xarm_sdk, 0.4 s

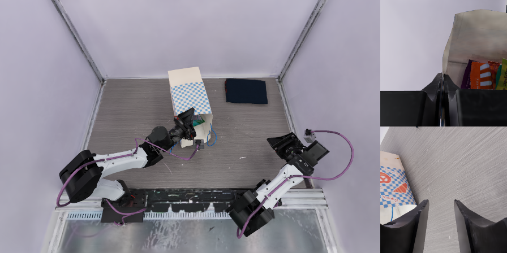R 211 -366 170, 87 8 -48, -31 -66 -68, 35. L 296 -12 292, 64 -76 9, 1 -11 -99, 3. Camera -165 -12 972, 50 1 -87, 0 -100 -2
right.set_servo_cartesian([211.3, -366.3, 170.5, -125.2, -33.6, -63.2])
right.set_gripper_position(333)
left.set_servo_cartesian([296.2, -11.8, 292.2, -84.9, -3.3, -140.4])
left.set_gripper_position(28)

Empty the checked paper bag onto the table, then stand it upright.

right.set_servo_cartesian([211.9, -365.9, 172.7, -124.8, -33.8, -63.1])
right.set_gripper_position(336)
left.set_servo_cartesian([335.7, -7.8, 294.4, -85.0, -3.4, -148.1])
left.set_gripper_position(0)
